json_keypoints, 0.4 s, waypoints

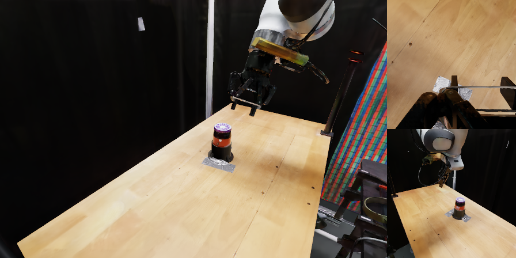R 569 172 251, 3 44 -90, 76 57 31, 58. Camera 350 671 473, 56 -68 -48, -77 -63 0
{"arm": {"points": [564.5, 119.1, 358.0, 539.3, 150.0, 238.4, 598.1, 194.5, 262.7]}}

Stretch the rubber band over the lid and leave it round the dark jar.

{"arm": {"points": [616.4, 116.6, 353.0, 580.3, 132.9, 232.2, 656.8, 164.8, 242.5]}}
